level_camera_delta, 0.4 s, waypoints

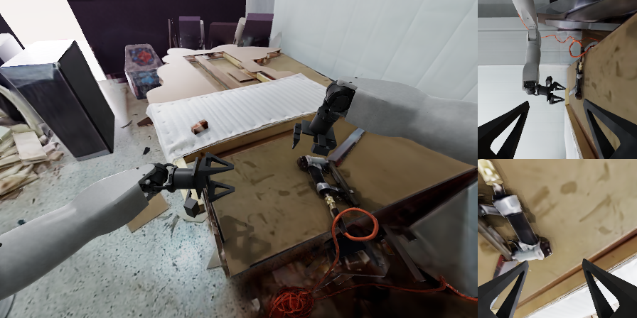R 240 419 483, -13 99 10, -97 -15 21, 88. L -22 382 316, 100 -1 0, 1 100 0, 89. Base. Camera 546, 0 70 72, 100 0 0

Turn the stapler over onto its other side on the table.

R543521480506477484502 L500500500500500500501 B500500500
